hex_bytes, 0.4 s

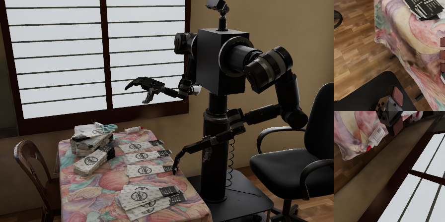R -179 718 2223, -87 38 -32, -35 0 94, 117, tips -37 84 168, 68 210 227, 65 238 202, 65 258 170. L 183 919 1613, -18 75 64, 66 -39 64, 117, tips -32 -92 164, 55 -216 210, 50 -244 186, 47 -261 153. Camera 957, 0 34 94, 100 0 0

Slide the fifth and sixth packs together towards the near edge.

80080080080080080000080080080080080080080080080080080080087A89F8BE80883F7B50AB800800800800800800800800800800800800
